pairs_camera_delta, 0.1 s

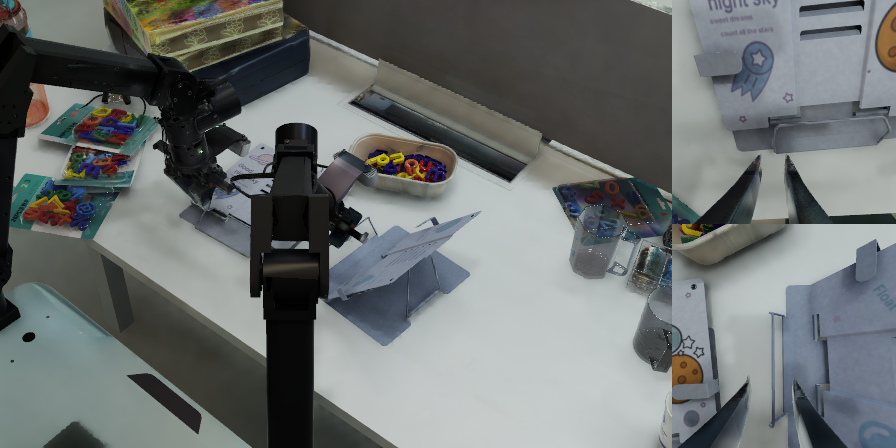R 7 8 1409, 38 33 87, 72 48 -50, 35. L -221 -38 1477, 6 67 74, 74 47 -49, 20. Camera 1054, 1 -72 -70

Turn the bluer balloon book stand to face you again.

R: position x=+2 y=+11 z=+11 rotation rx=+0.1 ry=+0.0 rz=+0.1 grip=+1 | L: position x=+0 y=+0 z=+0 rotation rx=+0.0 ry=+0.0 rz=+0.1
